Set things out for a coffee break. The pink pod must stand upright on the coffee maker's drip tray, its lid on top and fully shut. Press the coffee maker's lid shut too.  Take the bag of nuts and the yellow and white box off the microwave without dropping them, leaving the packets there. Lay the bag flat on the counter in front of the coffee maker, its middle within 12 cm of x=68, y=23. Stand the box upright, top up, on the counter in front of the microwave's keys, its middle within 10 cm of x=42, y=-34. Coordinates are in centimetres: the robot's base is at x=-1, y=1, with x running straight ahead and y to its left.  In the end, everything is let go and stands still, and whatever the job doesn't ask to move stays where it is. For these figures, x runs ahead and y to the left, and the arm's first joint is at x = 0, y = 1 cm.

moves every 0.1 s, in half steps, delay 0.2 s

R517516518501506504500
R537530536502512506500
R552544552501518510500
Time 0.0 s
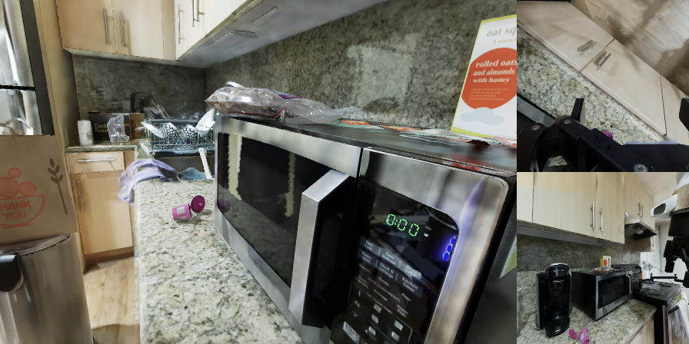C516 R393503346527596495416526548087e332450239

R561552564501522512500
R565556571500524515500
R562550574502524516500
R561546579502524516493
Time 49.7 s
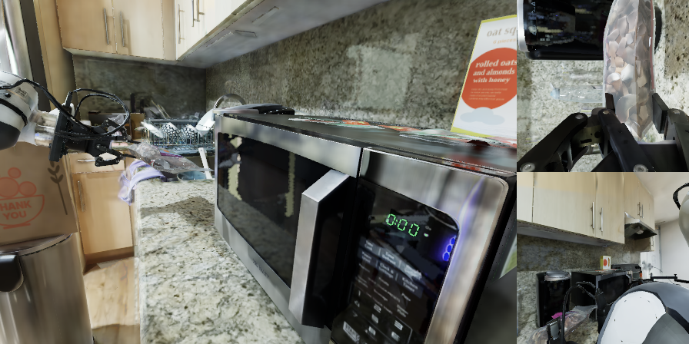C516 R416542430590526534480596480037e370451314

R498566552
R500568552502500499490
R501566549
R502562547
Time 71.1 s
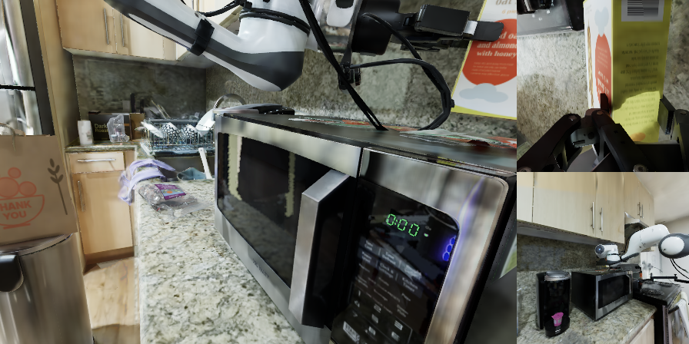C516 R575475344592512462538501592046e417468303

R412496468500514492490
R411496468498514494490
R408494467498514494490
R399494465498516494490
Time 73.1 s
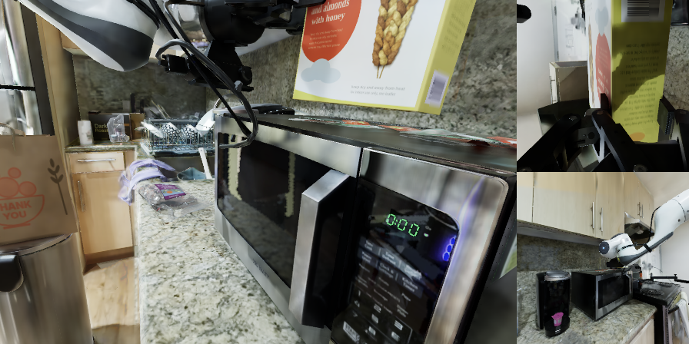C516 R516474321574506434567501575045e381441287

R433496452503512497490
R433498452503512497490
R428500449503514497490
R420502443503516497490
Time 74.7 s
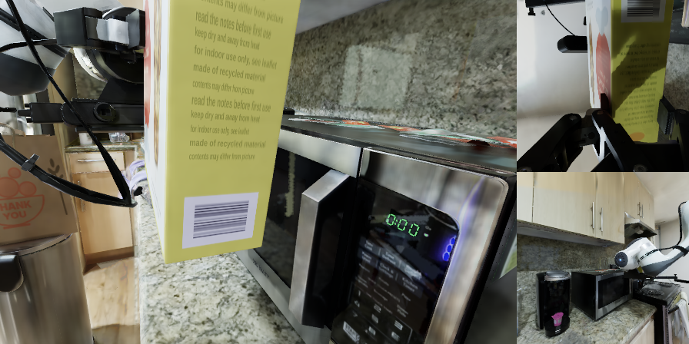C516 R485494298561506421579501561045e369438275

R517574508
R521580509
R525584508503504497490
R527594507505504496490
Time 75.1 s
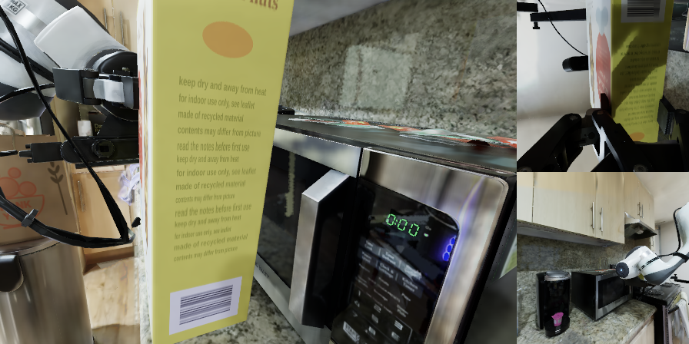C516 R485505298561505421579501561045e373439279

R526578505505504496490
R526582503503504497490
R526586503503506497490
R526596503503506497490
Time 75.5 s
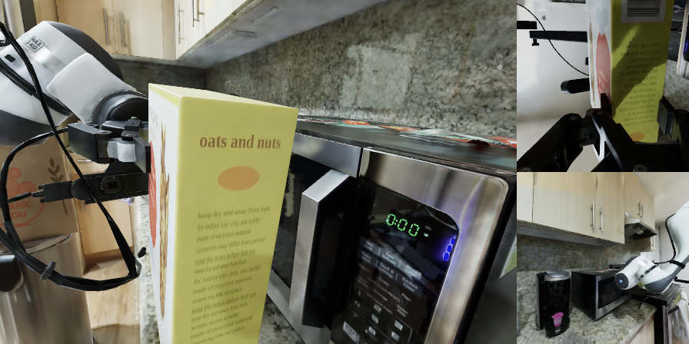C516 R486515299561506421579501562045e377440284

R524580504503506497490
R526582505503504495490
R529586507503504495490
R531594506503506495490
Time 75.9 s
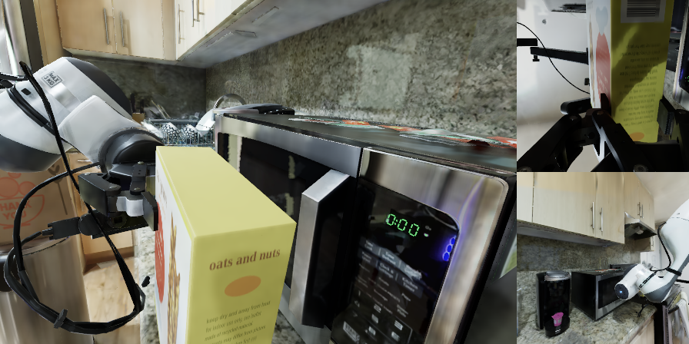C516 R487529298562506421579502562045e383443291

R531576506503506495490
R533574508503506495490
R531570508503506495490
R529566509503506495490
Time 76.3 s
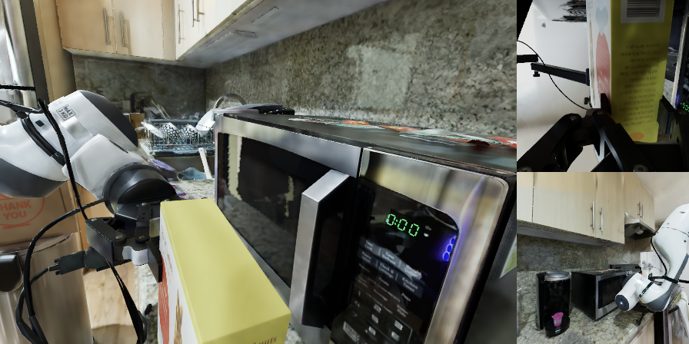C516 R488540298562506421579502562045e388446297

R529560507503506495490
R526552505503506495490
R524544504503506495490
R524536504503506495490
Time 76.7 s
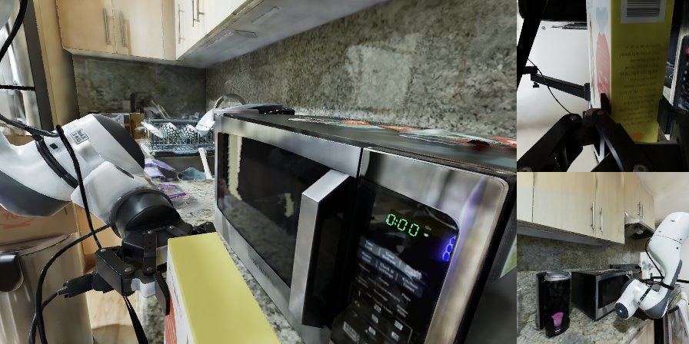C516 R488547299562506422579502562045e392449301

R522530504505506495490
R522528504505506495490
R521526502505506495490
R519528503503506495490
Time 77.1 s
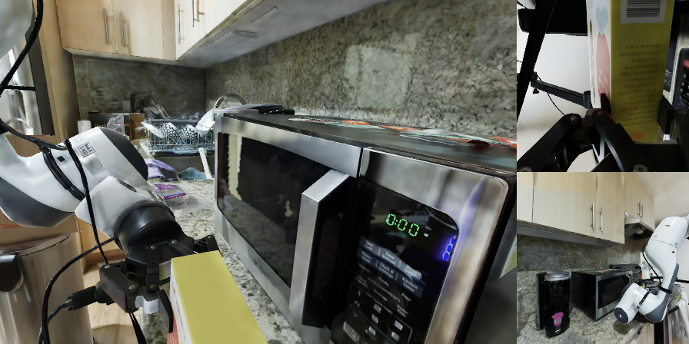C516 R489551299562506422579502562045e394451304

R519524501503506495490
R519518503503506495490
R519516501503506495490
R519514501503506495490
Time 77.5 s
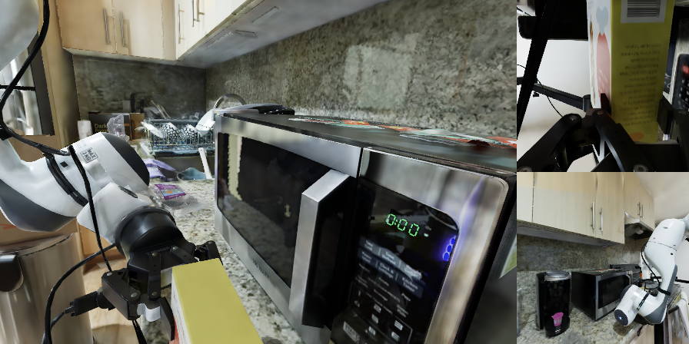C516 R489553299562506422579502562045e395452305

R517514502503506495490
R517514502503506495490
R515512502503506495490
R511510501
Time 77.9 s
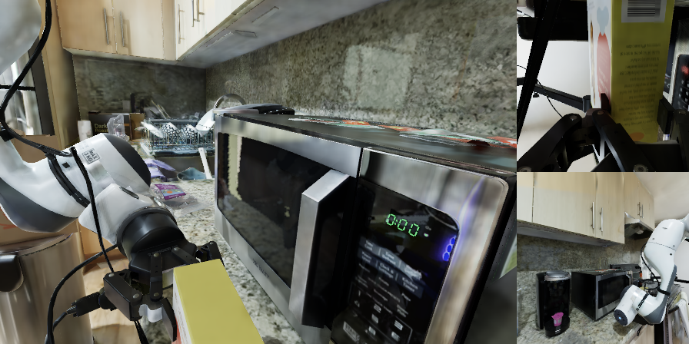C516 R490554299561506421579500561045e396453305

R506508500
R501504502
hold
R496498499
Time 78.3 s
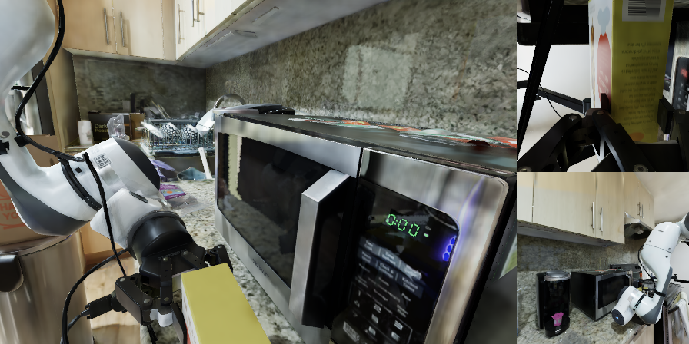C516 R492555299559506420580499560045e397455307

R496498499
R496498499
R496498499
R496498499
R496498499
R496498499
R496498499
R496498499501498502526
R496498499501498502526
R496498499501498502526
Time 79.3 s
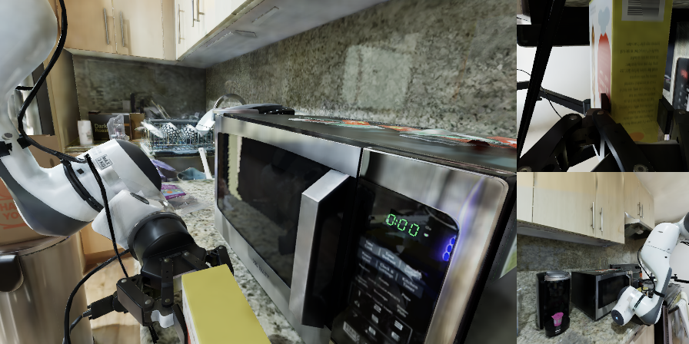C516 R492555299559506420580498559048e397455307

R496496499501498502518
R500494500500498500509
R500494500
R502496501
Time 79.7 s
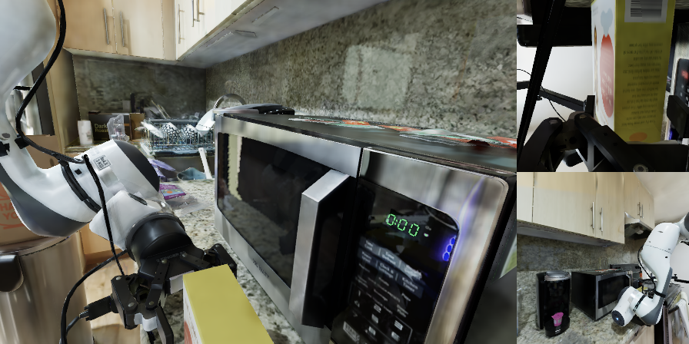C516 R491555299560506420580499560071e397455307

hold
R504500501
R504502501
R504502501
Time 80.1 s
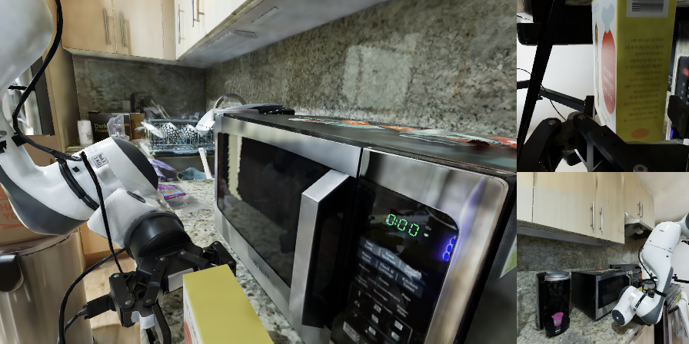C516 R491555299560506420580499560071e397454307

R504502501
R504502501
R491494519
R480488532
R470484541
R472484533
R470482527
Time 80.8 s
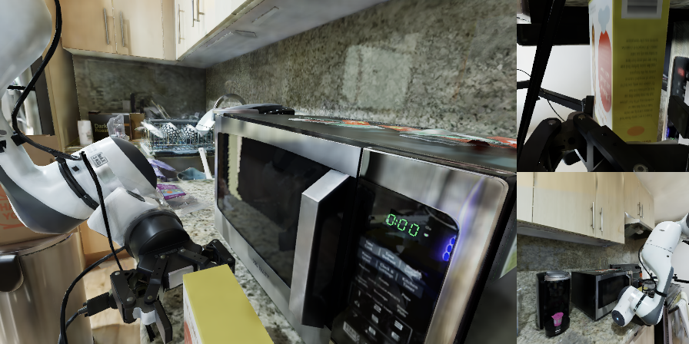C516 R490555302562506422579498562071e396454307

R472482520498508501500
R473482516498508501500
R475482515496508501500
R477482515496508501500
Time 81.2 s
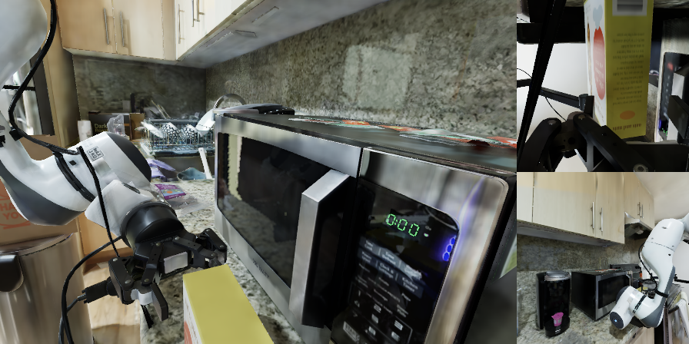C516 R487554306563507422578498563071e394454308

R479484514497508503500
R479484516497508503500
R481484515496508501500
R484484511496508501500
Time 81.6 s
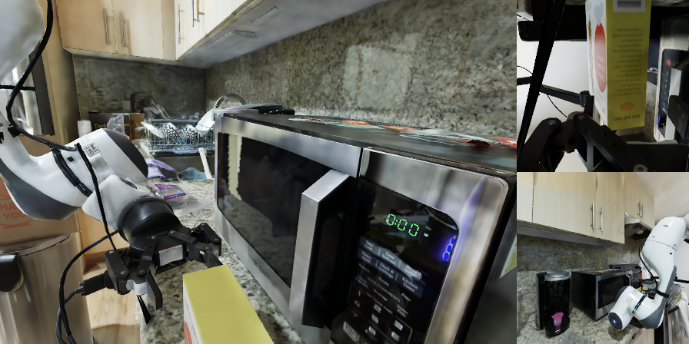C516 R485553309563507422578498563071e393453308

R488488508496508501500
R488490503496508501500
R490490503496508501500
R490490503497508503500
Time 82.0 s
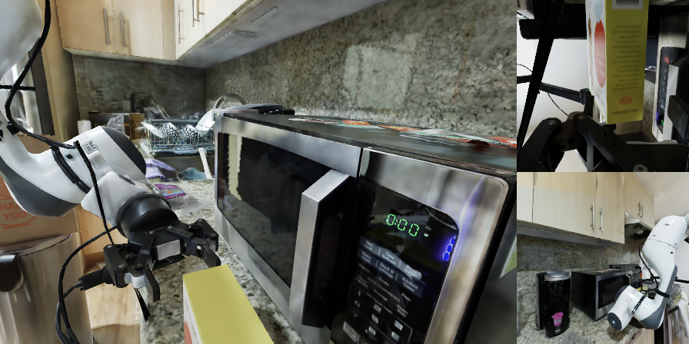C516 R484552310563506422578498563071e392453308

R490490503497508503500
R493492504498508501500
R497496503
hold
